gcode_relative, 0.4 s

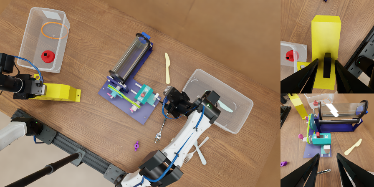R 416 -220 163, 7 74 -67, 99 -10 -1, 44. L 174 284 151, 12 -23 -97, -89 -45 -1, 39. Camera 271 -180 959, 14 8 -99, 49 -87 0

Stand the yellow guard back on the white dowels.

T1 G91 G1 X0.0 Y0.0 Z0.0 A0.0 B0.0 C0.0 S44.9
T2 G91 G1 X-0.2 Y-0.3 Z0.1 A0.2 B-0.4 C-0.1 S30.2
